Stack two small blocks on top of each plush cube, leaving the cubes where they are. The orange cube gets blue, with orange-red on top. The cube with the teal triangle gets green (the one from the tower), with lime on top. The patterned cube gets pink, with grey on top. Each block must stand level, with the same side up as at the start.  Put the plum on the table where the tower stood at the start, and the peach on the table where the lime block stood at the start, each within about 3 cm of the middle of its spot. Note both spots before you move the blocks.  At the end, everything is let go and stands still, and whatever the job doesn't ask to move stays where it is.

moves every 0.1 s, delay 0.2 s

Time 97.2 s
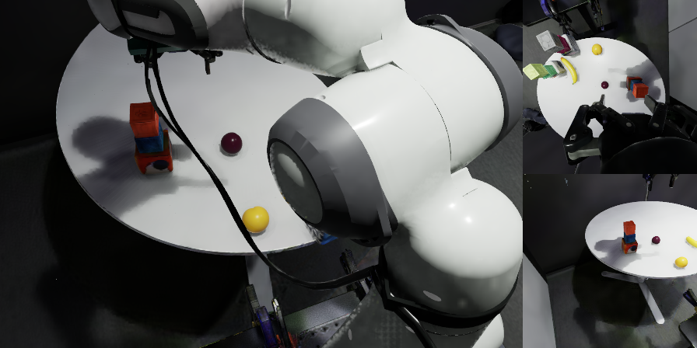C557 R468669414503600501400503491088e531579314

R501500497
hold
hold
hold
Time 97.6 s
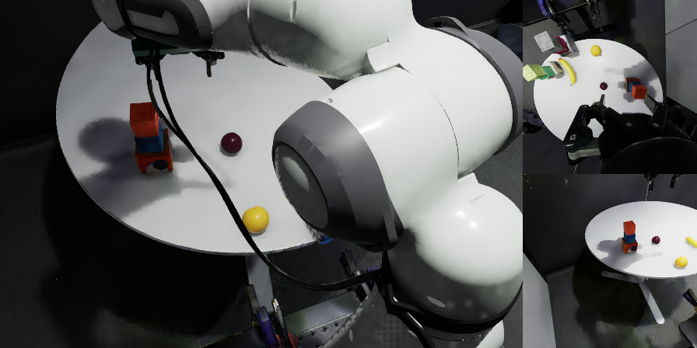C557 R469669412500600500401500490088e532579313

hold
R499500502
R499500502
R499500502
R499500502
R499500502
R499500502
R499500502
R499500502
R499500502
R499500502
R499500502
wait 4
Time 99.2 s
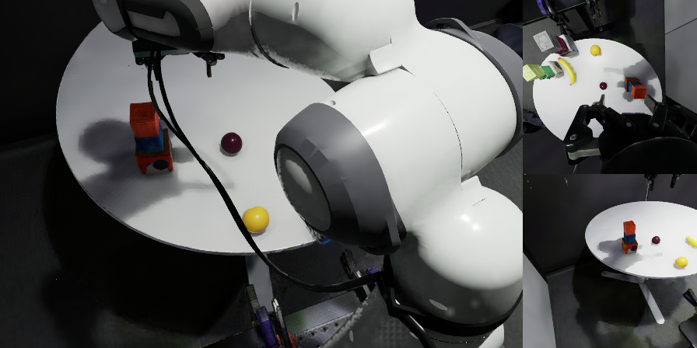C557 R468669412500600501401500490088e532578312

hold
hold
hold
hold
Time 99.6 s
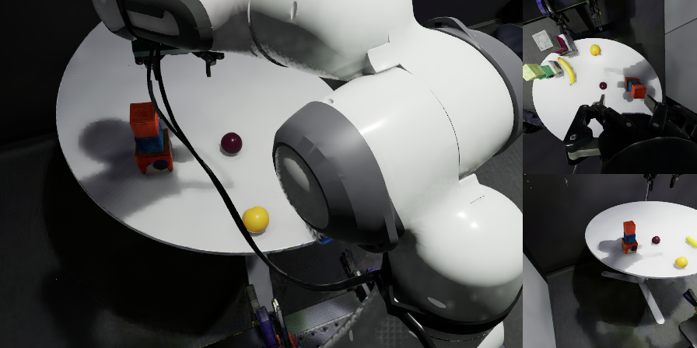C557 R468670413500600500401500490088e532579313

hold
hold
hold
hold
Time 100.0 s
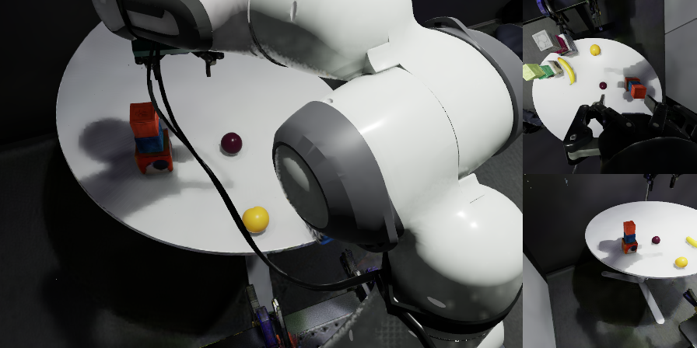C557 R468670413500600500401500490088e532579313

hold
hold
hold
hold
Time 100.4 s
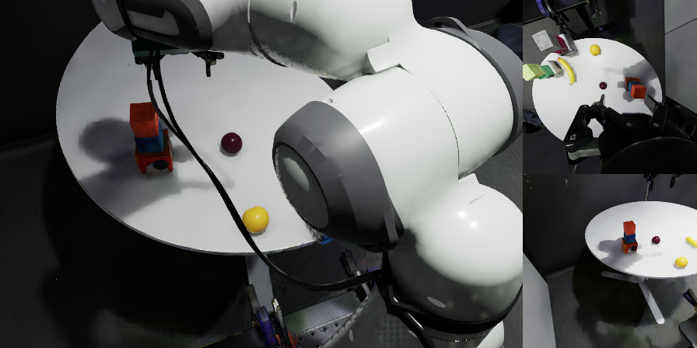C557 R468670413500600500401500490088e532579313

hold
hold
hold
hold
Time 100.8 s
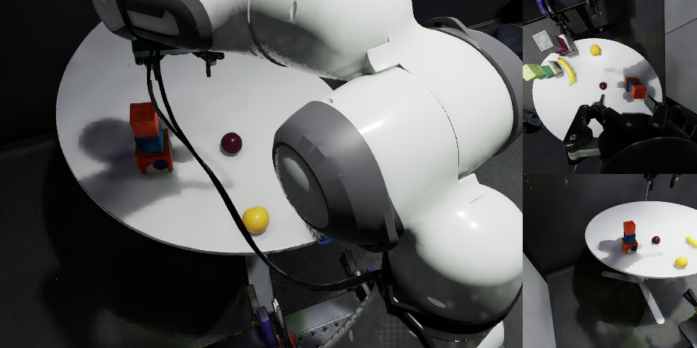C557 R468670413500600500401500490088e532579313

done
